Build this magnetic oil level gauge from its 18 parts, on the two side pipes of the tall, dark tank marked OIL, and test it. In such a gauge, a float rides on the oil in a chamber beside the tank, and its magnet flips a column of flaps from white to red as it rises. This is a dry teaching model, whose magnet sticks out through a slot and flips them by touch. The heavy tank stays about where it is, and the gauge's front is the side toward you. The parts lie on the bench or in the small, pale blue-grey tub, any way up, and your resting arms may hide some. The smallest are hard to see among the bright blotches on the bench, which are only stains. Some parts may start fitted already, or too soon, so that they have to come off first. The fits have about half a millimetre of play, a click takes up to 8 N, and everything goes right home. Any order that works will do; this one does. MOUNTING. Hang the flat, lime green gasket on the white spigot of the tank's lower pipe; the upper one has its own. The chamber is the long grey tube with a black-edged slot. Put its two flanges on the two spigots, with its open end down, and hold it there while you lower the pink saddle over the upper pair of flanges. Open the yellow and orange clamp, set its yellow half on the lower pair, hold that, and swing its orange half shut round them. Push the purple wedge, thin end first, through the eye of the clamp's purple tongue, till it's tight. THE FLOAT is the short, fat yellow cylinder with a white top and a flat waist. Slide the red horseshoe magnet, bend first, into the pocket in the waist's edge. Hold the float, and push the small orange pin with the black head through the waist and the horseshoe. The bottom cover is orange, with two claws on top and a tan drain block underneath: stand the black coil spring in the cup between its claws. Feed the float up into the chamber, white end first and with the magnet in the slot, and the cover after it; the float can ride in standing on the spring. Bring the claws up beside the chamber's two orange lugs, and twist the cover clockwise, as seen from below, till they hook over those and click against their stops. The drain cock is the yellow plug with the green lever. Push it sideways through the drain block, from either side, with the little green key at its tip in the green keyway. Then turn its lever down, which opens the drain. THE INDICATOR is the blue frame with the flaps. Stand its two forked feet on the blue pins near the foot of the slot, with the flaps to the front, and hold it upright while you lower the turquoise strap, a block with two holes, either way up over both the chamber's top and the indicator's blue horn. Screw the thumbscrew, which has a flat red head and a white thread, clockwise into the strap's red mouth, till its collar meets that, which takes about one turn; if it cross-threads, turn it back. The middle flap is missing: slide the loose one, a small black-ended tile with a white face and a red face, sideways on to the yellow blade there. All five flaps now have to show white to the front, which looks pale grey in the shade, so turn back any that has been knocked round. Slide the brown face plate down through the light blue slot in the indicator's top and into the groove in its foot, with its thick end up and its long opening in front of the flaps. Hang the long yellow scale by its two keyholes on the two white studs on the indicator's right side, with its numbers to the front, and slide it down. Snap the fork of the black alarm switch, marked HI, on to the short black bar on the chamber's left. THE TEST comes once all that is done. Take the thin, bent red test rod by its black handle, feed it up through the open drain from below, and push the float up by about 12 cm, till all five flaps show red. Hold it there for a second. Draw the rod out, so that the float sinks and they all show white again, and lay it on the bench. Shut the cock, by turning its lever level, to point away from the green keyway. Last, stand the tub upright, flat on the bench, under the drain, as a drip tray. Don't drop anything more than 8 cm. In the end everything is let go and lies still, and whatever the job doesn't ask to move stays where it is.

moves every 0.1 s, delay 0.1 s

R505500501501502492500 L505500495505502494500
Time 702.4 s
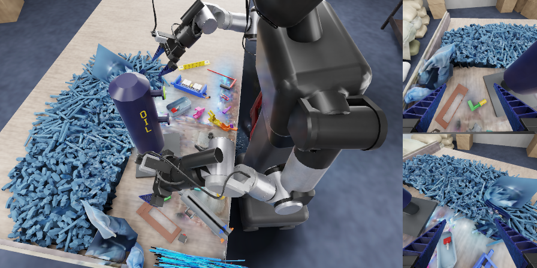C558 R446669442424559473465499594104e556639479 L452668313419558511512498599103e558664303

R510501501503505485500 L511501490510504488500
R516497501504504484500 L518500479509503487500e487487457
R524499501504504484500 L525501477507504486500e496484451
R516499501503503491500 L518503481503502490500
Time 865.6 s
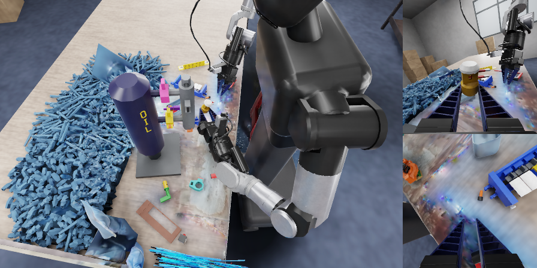C558 R520717447465581453445523580026e563595494 L500682398468488594591525534034e564660287

R497498508503509514500
R498495507503511515500
R493491504503510517500
R491489501502509517500
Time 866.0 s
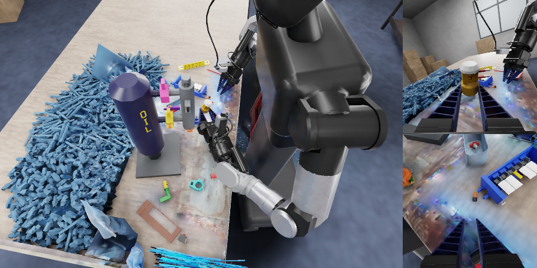C558 R519715449445574460450510586026e583601490 L500682398468488594591525534034e564660287

R491494500501506511500
R493499500501503504500
R493500500501501502500
R493500498500501502500
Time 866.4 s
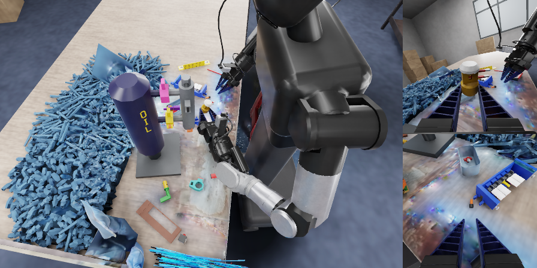C558 R516713448433566466456502590026e596607482 L500682398468488594591525534034e564660287

R494501499500501503500
R495502499
R497501499
Re504503496
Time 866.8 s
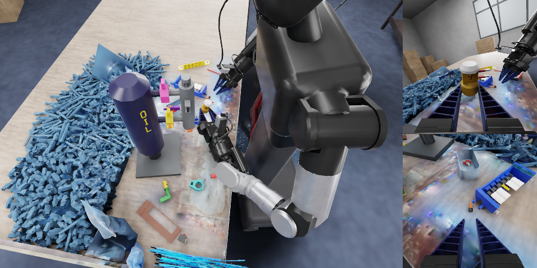C558 R514714448431564466457501590026e597610481 L500682398468488594591525534034e564660287

Re505502496
hold
hold
hold
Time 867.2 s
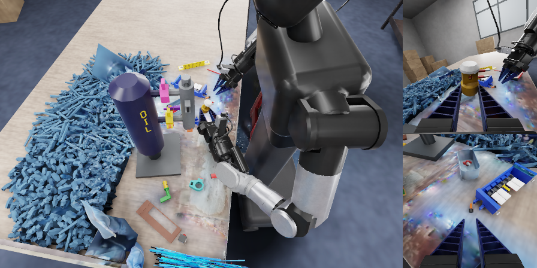C558 R514714447431564466457501590026e598610481 L500682398468488594591525534034e564660287

hold
hold
R496506499498501506500
R493510498496502511500
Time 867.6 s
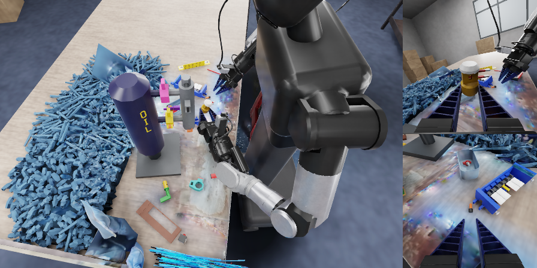C558 R513714447430563466457500590026e598611480 L500682398468488594591525534034e564660287

R495511499496502508500
R495508498498501504500
R494506497
R495505496
